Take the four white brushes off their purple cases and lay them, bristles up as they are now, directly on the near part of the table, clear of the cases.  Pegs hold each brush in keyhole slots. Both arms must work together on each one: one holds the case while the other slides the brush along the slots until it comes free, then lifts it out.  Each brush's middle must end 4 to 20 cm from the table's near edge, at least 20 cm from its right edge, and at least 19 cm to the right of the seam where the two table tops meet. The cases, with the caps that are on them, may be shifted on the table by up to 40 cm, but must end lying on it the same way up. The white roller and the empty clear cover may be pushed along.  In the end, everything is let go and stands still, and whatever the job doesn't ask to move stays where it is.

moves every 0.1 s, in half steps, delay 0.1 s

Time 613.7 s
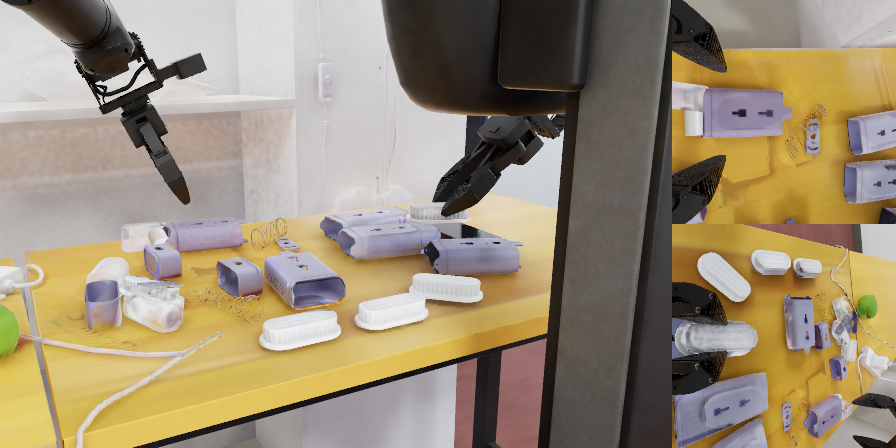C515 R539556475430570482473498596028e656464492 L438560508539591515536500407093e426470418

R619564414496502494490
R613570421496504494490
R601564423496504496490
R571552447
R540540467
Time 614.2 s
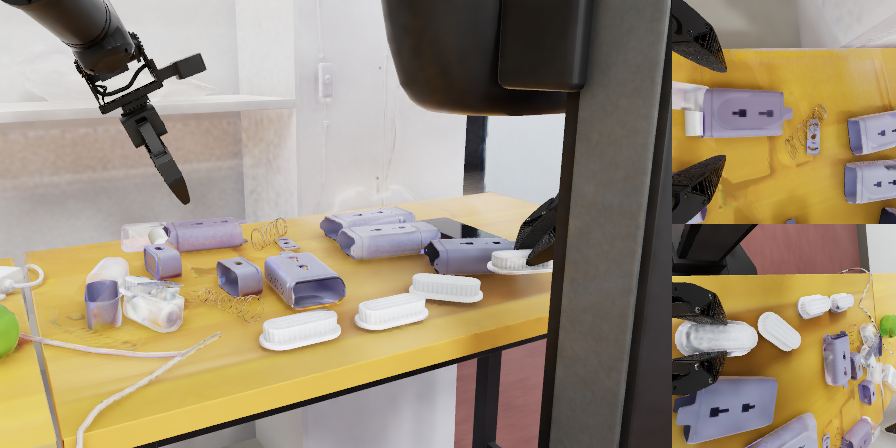C515 R564570458431570484476499597028e660456489 L438560508539591515536500407093e426470418

R509520489
R504514494
R500506496500500500530
R500504496500500500530
R500502496500500500524
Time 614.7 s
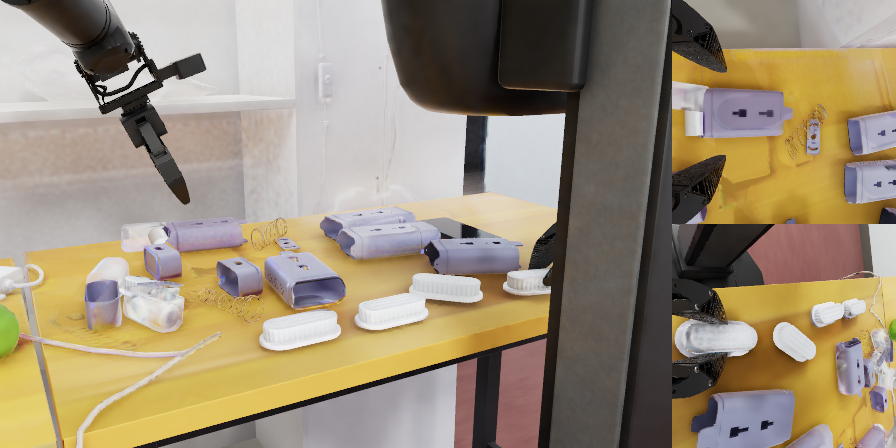C515 R567574455431571483476500597032e660459487 L438560508539591515536500407093e426470418

R502502498498500500509
R502502498
hold
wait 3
R502492500
R502484500
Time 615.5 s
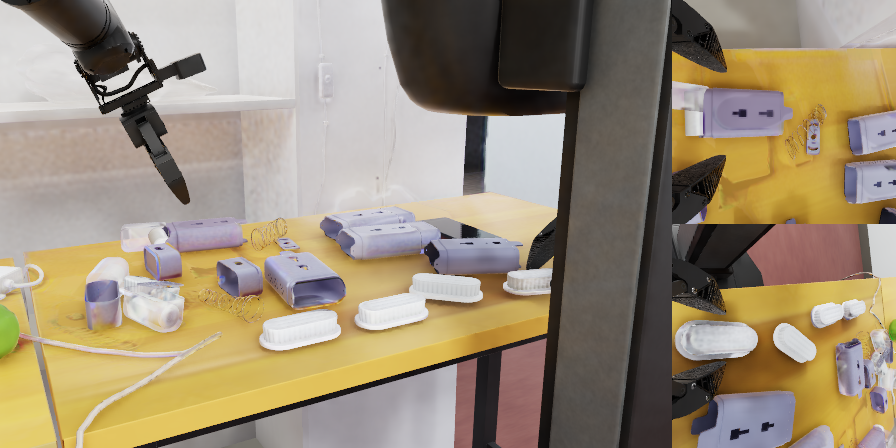C515 R568574455431570483476500597056e660458488 L438560508539591515536500407093e426470418

R508458501
R512436503
R512436501
R510444499
R506468500
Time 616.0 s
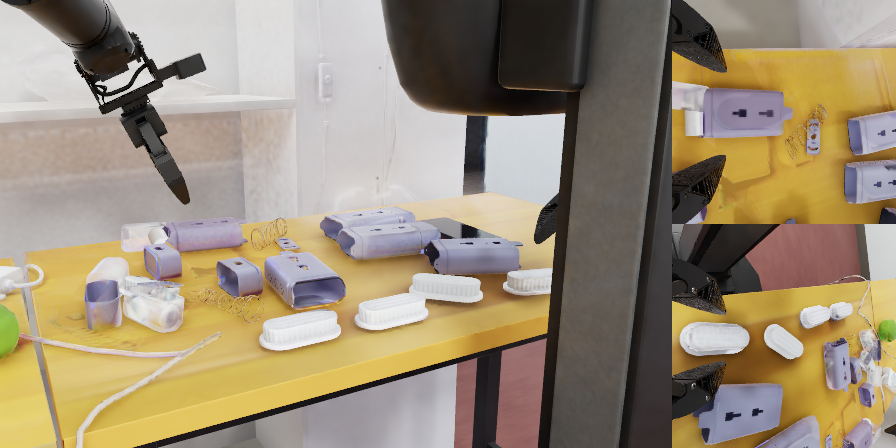C515 R570563456431570483476500597056e659447491 L438560508539591515536500407093e426470418

R502488500
hold
hold
hold
hold
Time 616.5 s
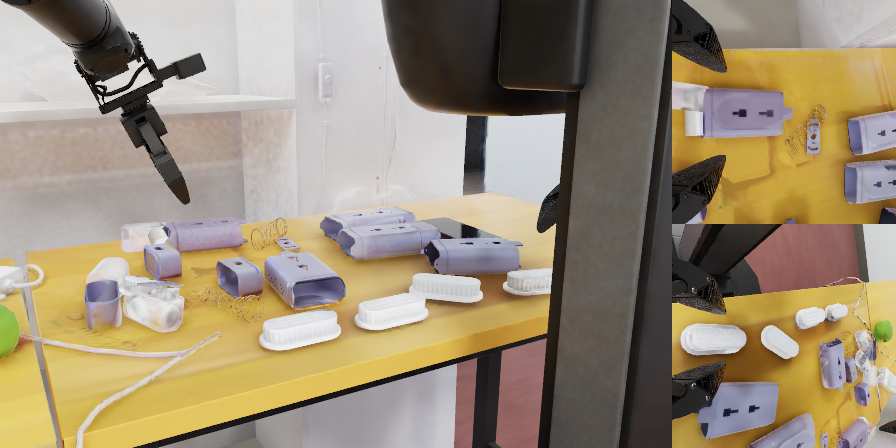C515 R570560456431570483476500597056e659444492 L438560508539591515536500407093e426470418

hold
hold
hold
hold
hold
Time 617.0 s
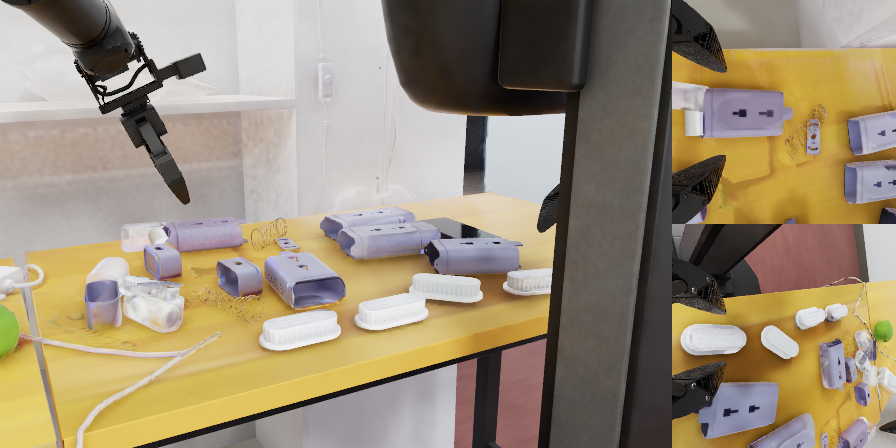C515 R570560456431571483476500597056e659443492 L438560508539591515536500407093e426470418

hold
hold
hold
hold
hold
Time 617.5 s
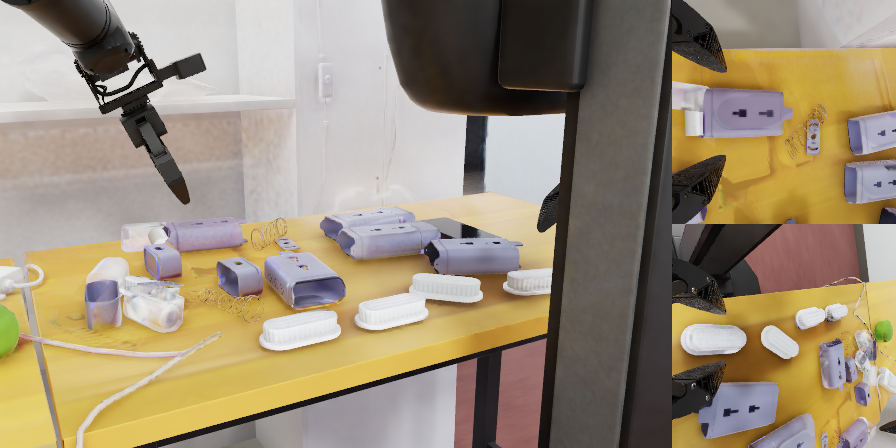C515 R570560456431571483476500597056e659443492 L438560508539591515536500407093e426470418

done
